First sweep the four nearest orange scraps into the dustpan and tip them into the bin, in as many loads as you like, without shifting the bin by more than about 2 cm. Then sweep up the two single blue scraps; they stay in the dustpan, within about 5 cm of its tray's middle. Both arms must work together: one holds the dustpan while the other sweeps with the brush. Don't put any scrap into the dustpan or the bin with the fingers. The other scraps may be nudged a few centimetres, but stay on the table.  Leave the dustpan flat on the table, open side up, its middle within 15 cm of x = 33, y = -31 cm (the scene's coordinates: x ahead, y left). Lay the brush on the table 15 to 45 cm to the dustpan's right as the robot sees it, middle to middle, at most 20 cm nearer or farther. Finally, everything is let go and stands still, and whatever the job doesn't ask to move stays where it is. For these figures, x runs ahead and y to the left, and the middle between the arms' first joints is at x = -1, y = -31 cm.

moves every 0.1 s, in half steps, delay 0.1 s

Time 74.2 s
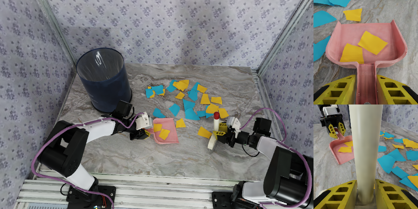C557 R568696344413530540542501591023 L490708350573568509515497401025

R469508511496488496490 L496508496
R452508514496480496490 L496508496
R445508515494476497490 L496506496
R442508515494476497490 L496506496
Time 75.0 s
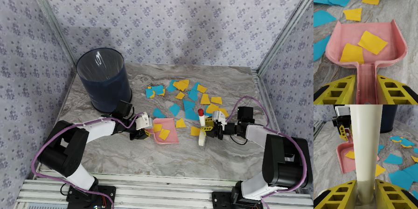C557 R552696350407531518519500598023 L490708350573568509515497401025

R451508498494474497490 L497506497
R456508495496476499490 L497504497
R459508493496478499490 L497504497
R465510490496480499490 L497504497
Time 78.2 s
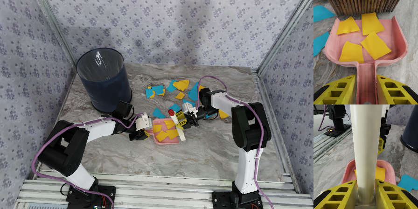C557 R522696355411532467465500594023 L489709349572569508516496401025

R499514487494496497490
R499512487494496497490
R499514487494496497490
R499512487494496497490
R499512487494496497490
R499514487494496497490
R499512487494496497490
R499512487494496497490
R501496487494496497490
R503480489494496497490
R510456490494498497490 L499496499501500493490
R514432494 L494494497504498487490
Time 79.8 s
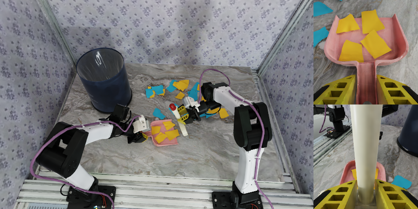C557 R525688359411535469467499594023 L487711347574566510518494402025

R514474503487506504490 L499460504510496468490
R504484490486502503490 L490432507514494469490
R503484492489502503490 L489404511520494469490
R500484492490502504490 L487380518527496468490
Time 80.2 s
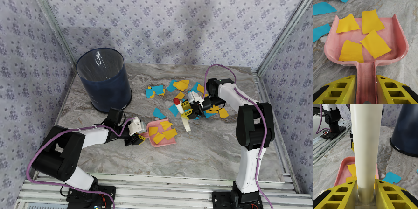C557 R528685362410535472470499595023 L483709345578560514523493403025

R501484493490502504490 L494400514521500473490
R501484493490500504490 L491410503517500477490
R501484493490500504490 L486414497513500479490
R500484494490502504490 L479398498517496477490
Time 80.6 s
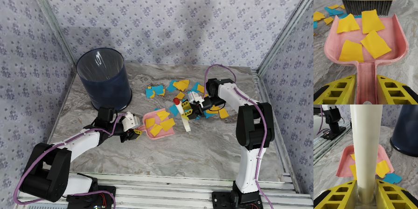C557 R528685362410535472470499595023 L479696347582551524528500404025

R500486494493502504490 L486412500517498480490
R500486494493502504490 L487412501516500482490
R500486494493502504490 L484410501513498482490
R500486494493502504490 L476394507516494482490
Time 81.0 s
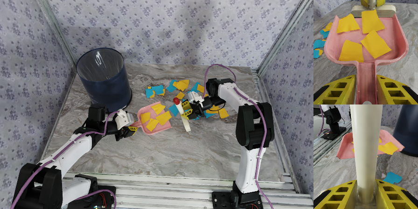C557 R528685362410534472470500595023 L475686347583545532534503406025

R500486494493502504490 L486396508520498483490
R500486494493502504490 L484388513521498485490
R500486494493502504490 L480386514517496486490
R500486494493502504490 L472376517518494487490
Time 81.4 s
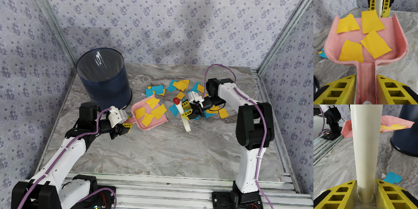C557 R528685362410534472470500595023 L470676347582541539541504409025

R500486494493500504490 L482390513518498487490
R500486494493500504490 L480394511516496490490
R500488497 L474396511511494492490
R499490501 L465382515513490493490
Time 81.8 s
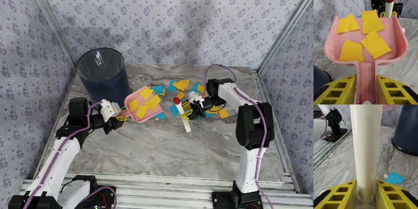C557 R528685361410533471470503595023 L464666349580538546548505412025

R500490503 L474394511516494493490
R499490504 L474400511513494496490
R499492504 L469404514509494497490
R500492506 L457392522507490499490
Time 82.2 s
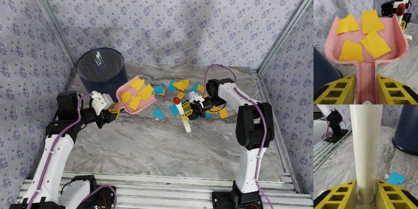C557 R528684360410533470470504595023 L458655352576538553556506417025

R500492506 L467410521510494499490
R500492506 L467426521506494500490
R500492506 L462430527503492503490
R500492506 L450416538503488506490
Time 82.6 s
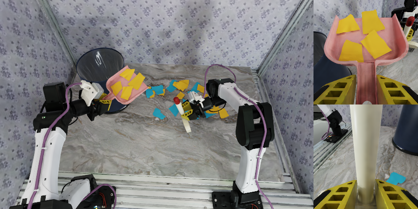C557 R528684360410533470470504595023 L451644355571539559563503422025

R499494504 L460426531507492507490
L457440534507490510490
L447450541504486513490
L433446555501482516490
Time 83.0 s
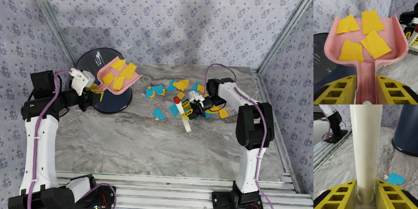C557 R528684361410533471470504595023 L444636360566542563568502427025

L445452546506486514490
L446460548506488517490
L442466552506488520490
L430462566507486524490
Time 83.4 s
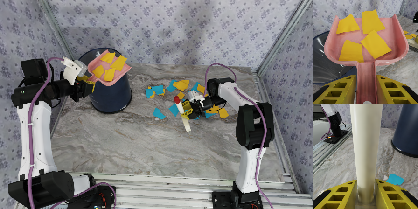C557 R528683361410532471470503595023 L436632367557548566575502433025

L442468555510490521490
L443474556508490528490
L440474562508492534490
L437470570511492537490
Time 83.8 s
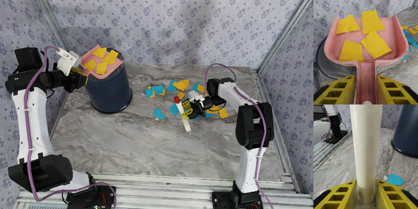C557 R528683361410532471470503595023 L428631375548555568579507439025

L443478568511494545490
L450484560511496554490
R503502531500508500490 L464480549514500554490
R502502562501514501490 L480478542515504552490
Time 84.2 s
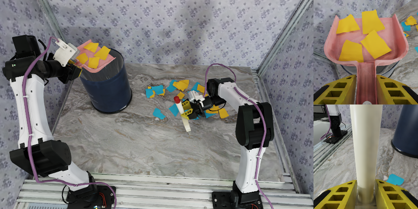C557 R528683361410532471470503595023 L420630384533563570579522442025

R502504588500520503490 L488478537514504548490
R501504572503516503490 L490476532514504537490
R500504576503516503490 L491474534517506540490
R498502583503518503490 L494474534517508545490
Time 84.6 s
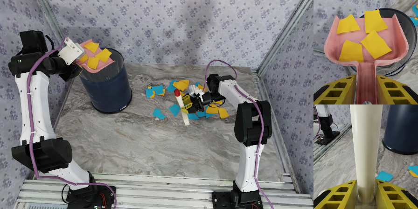C557 R529684370408531477477504597023 L420631386522568570572537441025

R498500578504516504490 L497472534517508543490
R501510564504514504490 L501468535518510547490
R500518551506510503490 L500464537521510552490
R498514538506508503490 L505460537524512558490
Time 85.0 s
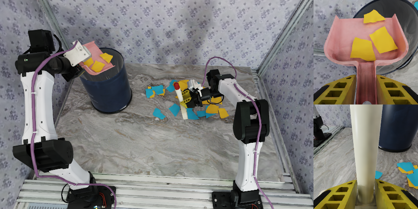C557 R529685378406530483483505598023 L422633387513572569562548438025

R497508528507504501490 L508458537525512562490
R498500521507504501490 L507456535526510564490
R500498517507502501490 L507448530528510565490
R500498517507502501490 L507436527528508565490
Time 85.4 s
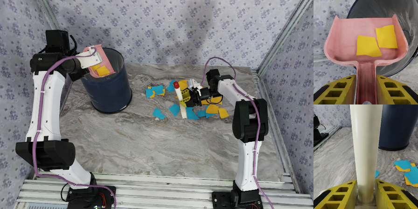C557 R529687381406530484485506599023 L426636388500574567542561433025

R500498514507502501490 L505428525528508565490
R500498514507502501490 L507428527526506564490
R500498514507502501490 L505430525524504564490
R500498514507502501490 L507434527521504561490
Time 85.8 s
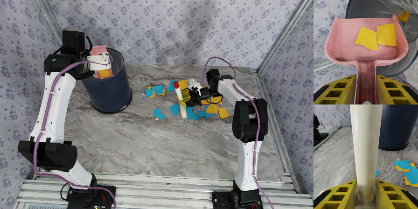C557 R529687381406530484485506599023 L431635389485570569517571432025

R500498514507502501490 L505438528519502557490
R500498514507502501490 L501444530518500547490
R500498511507502501490 L501448533515500541490
R500498508 L503452537514500540490
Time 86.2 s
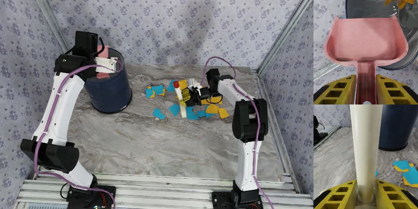C557 R529687382406530485486504599023 L434633389471565570496573432025

R500500506 L507454538513500535490
L508452537513502533490
L507448535514502528490
L503450528515500521490
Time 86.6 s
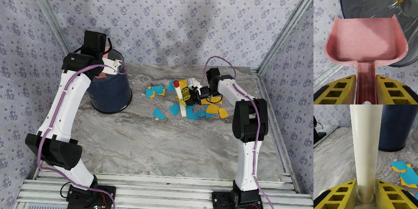C557 R529687383406530486486503599023 L435634391463562569483569430025

L501454527515498513490
L501458524517498509490
L504460524517500506490
L504464524516500504490
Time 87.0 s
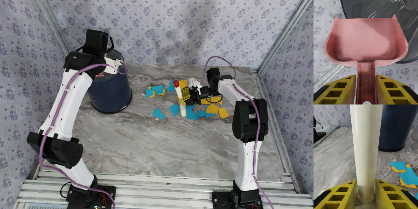C557 R529687383406530486486502599023 L435632391460560569479568430025

L506464523516500504490
L506464523516500504490
R501502496 L506464523516500504490
R500502497 L506464523516498504490
L506464523516498504490
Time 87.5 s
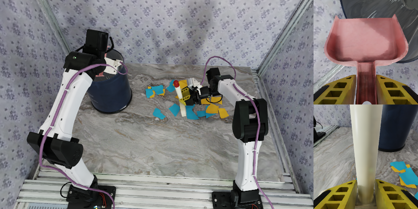C557 R529687383405530486486502599023 L435632391460560569479568430025

L506464523516500504490
L504464524516500504490
L504466524516500502490
L506466523516500502490
L506466523516500502490
L506466523516500502490
L506464523516500502490
L506464523516500502490
L506464523516500502490
L506464523516500502490
L506466523516500502490
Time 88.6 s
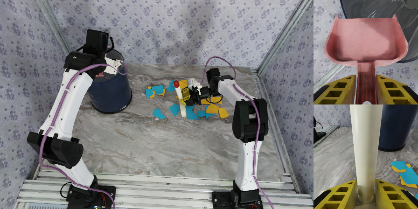C557 R529687383405530486486502599023 L435632392459559570478568430025

L503470520514500503490
L503478517511498503490
L503482514510498501490
L503482514510500501490
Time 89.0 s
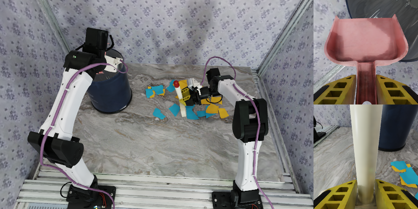C557 R529687383405530486486502599023 L435630393459557571478569431025

L504482513510500501490
L504482513510500501490
L503484511508500500490
L503484511508500500490
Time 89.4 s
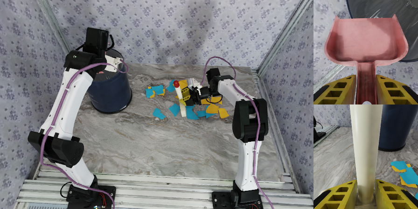C557 R529687383405530486486502599023 L435630393459557571478570432025

L504472499513500493490
L504460484517502489490
L506440463523504475490
L507422442529506463490
L506430446526506466490
L510436436523508461490
L515448435516510456490
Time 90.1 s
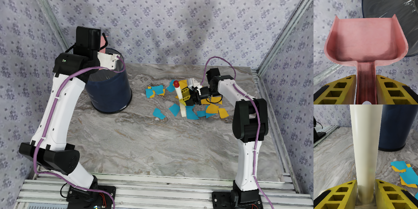C557 R529687383405530486486502599023 L436620387466553578485579440025

L512470452510508465490
L516468442510508459490
L522460431512508452490
L532468415509510443490
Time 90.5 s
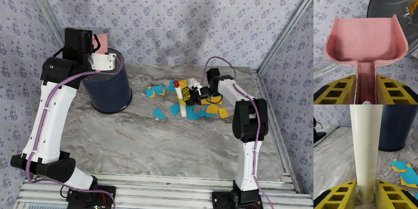C557 R529687383405530486486502599023 L438616379477555580496582443025

L539478405506510441490
L544506411499510442490
L551540424489512446490
L550556445485512456490
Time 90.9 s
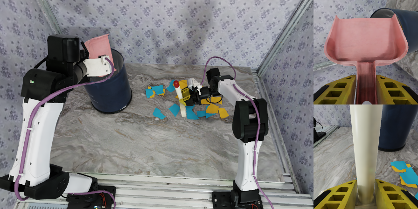C557 R529687383405530486486502599023 L440612366492556582515583446025

L554568458480512460490
L553572462482512462490
L553572459482512462490
L550570462485512462490
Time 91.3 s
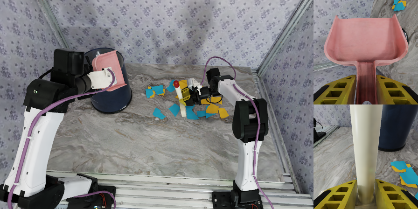C557 R529687383405530486486502599023 L445625360503566575525572435025

L548566469488512462490
L550566476488512462490
L542536489496510467490
L540534495497510466490
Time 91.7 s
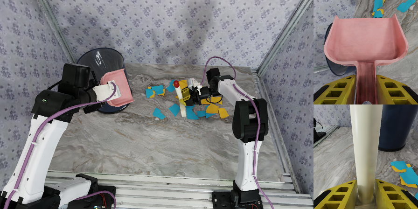C557 R529687383405530486486502599023 L449639354513575565530559425025

L540542497496510465490
L541560493492510460490
L531538497496506467490
L530536504497506466490
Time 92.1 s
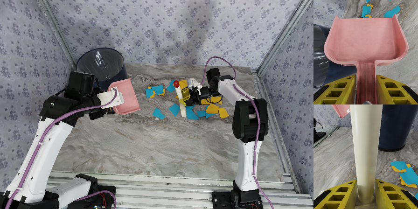C557 R529687383405530486486502599023 L453650352523579557534549420025

L530540507497508463490
L531560506492508460490
L528538503496508467490
L531536509497508466490
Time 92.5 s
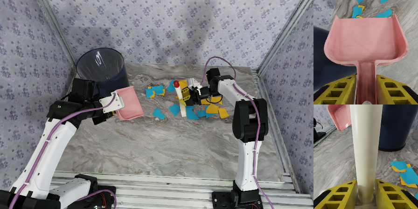C557 R529687383405530486486502599023 L454661352532580551539538416025

L531542514496508465490
L528566514490506462490
L525546511492506469490
L527546516492508469490
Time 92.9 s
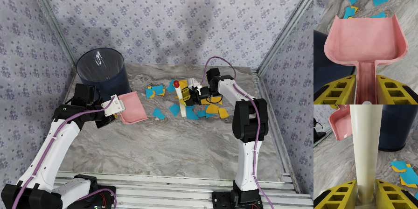C557 R529687383405530486486502599023 L455671353540580545542528414025

L525550520493508467490
L524572519487506465490
L521554513490506470490
L523546514492506469490
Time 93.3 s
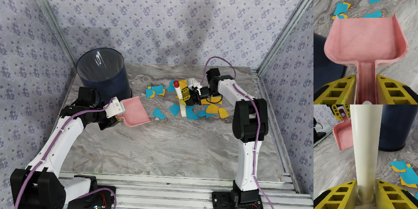C557 R529687383405530486486502599023 L455682355548579538544517412025

L523538517496506467490
L520550514492506469490
L520548509490506470490
L520526506495506475490
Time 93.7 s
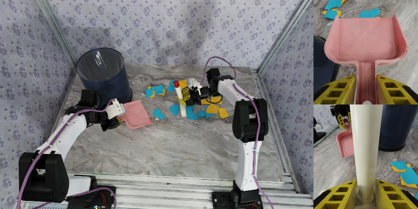C557 R529687383405530486486502599023 L456691357554577533544507411025

R501504499 L520516506497506477490
R500508500 L518514504497506480490
R500510500 L516518502494506480490
R500510500 L514518497493504482490
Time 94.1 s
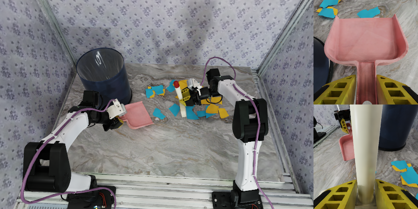C557 R529688382406530486486503599023 L457695359558576531544503410025

R500512503 L514516497494504483490
R500512503 L514514497494504483490
R500510503 L514514494494504483490
R500510503 L516512493493504490490
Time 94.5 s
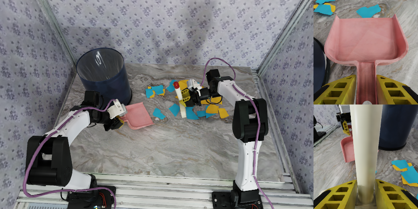C557 R529689382406530486486503599023 L457698360559576529544500410025

R500508503 L516506493493504496490
R500506503 L516504493494504494490
R500506503 L511500494494502494490
R500506503 L511498494496502493490
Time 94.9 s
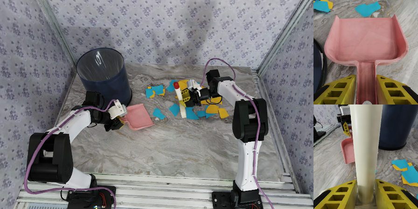C557 R529689382406530486486503599023 L457700360559576527544498410025

R500506503 L510496496497502494490
R500506503 L510496496497502494490
R500506503 L511496494496502493490
R500506503 L511496494496502493490
R499506501 L511496494496502493490
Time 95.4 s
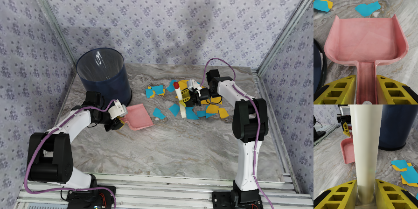C557 R529689382405530486486502599023 L457700360559576527544498410025

R500506500 L511496497497502494490
R500506500 L513496496496502493490
R500506500 L510496496497502494490
R500506500 L510494496497502494490
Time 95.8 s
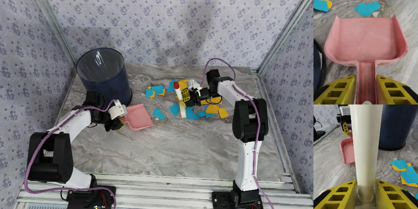C557 R529689383405530486486502599023 L458700360559576527543498410025

R500506500 L510494496497502494490
R500506500 L510494496497502494490
R500506500 L510494496497502494490
R500506500 L510494496497502494490
R500506500 L509494497497502494490
R500506500 L509496497497502494490
R500506500 L507498496497502494490
R500506500 L507498496497502494490
R500506500 L507496496
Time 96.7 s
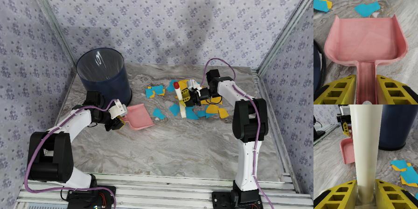C557 R529689383405530486486502599023 L458700360559577526544497410025

R500506500 L507496496
R500506500 L507496496
R500506500 L507496496
R500506500 L507496496
R501514501 L507506496
R501524501 L504516496
R500532503 L503526497
R500538503 L501532499
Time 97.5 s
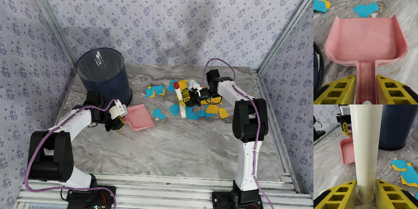C557 R529689383405530486486501599023 L458700360560576525543495410025

R501532504499502499490 L500528497
R501532504 L499528496
R501528504 L499526496
R501528507 L499528496
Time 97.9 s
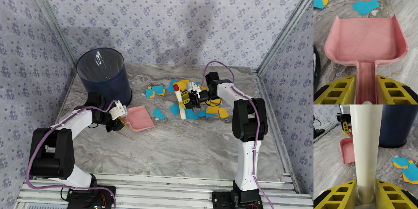C557 R529693382405530487487502599023 L458703360560576524543495410025

R501530507 L499530496503502500490
R501532504 L499530496
R501536504 L499530496
R503530503 L499526496
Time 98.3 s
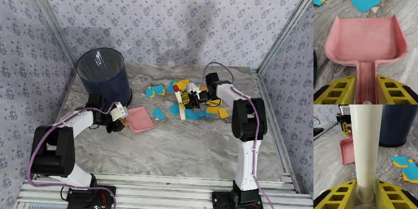C557 R529695383405530487487501599023 L458706360560576524543495410025

R501524504 L499520496
R503520503 L496518493
R501520501 L497516491
R503520503 L496516490
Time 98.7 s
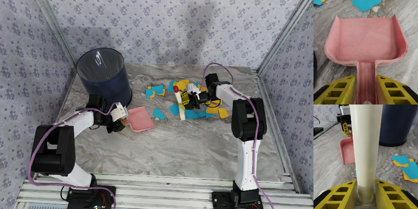C557 R529696383405529487487501599023 L458707361561576525543496410025

R501520501494502497490 L496516490
R501520501 L496516490
R501520501 L496516490
R503520500 L496516490
R503520500 L496514490
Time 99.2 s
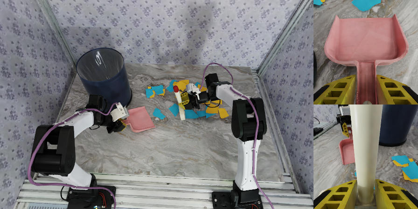C557 R529696383405529487487501599023 L459707361561575525542496410025

R503520500 L497512491
R503520500 L496510493
R503520500 L496508493
R503520500 L494508494
